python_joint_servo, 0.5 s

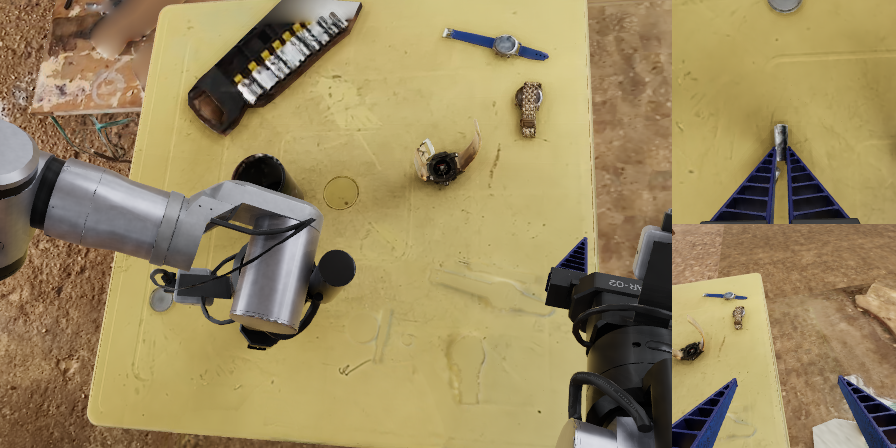R joints 2 -8 2 -120 -14 56 -95, 440 -203 166, 80 16 -57, 18 -98 -2, 103. L joints -61 36 -91 -88 60 81 -97, 250 199 14, -13 39 -91, 95 32 0, 12. Camera 209 -135 857, 20 32 -93, 40 -89 -22
right.servo_j([0.028, -0.148, 0.039, -2.094, -0.246, 0.971, -1.664])
right.gripper.move(0.103)
left.servo_j([-1.067, 0.621, -1.588, -1.540, 1.055, 1.408, -1.689])
left.gripper.move(0.012)

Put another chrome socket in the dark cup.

left.servo_j([-1.159, 0.869, -1.512, -1.778, 1.137, 1.369, -1.471])
left.gripper.move(0.000)
